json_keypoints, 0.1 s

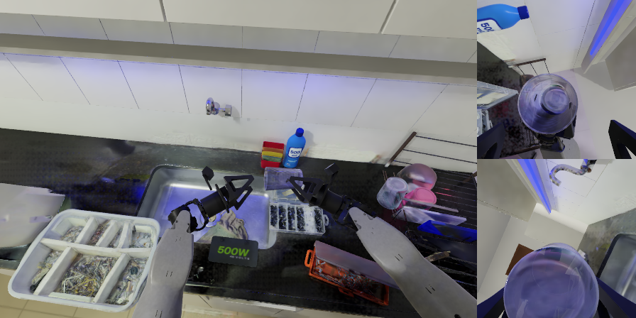R 519 -97 225, 45 87 19, 41 -1 -91, 60. L 505 29 229, 49 -87 10, -21 0 98, 89. Base. Head 0 54. Camera 160 59 820, 59 0 -80, 0 -100 0
{"right": {"points": [464.8, -201.7, 201.7, 503.0, -97.0, 261.4, 535.7, -97.8, 188.6]}, "left": {"points": [446.3, 133.4, 216.5, 493.3, 29.2, 282.1, 516.1, 29.4, 175.3]}, "base": [0.0, 0.0, 0.000], "head": [0.000, 0.939]}

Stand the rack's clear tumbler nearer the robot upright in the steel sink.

{"right": {"points": [464.6, -201.0, 203.2, 504.7, -96.5, 258.4, 533.1, -96.9, 195.7]}, "left": {"points": [446.4, 133.7, 216.5, 493.2, 29.4, 282.1, 515.9, 29.5, 175.5]}, "base": [0.0, 0.0, 0.001], "head": [0.000, 0.941]}
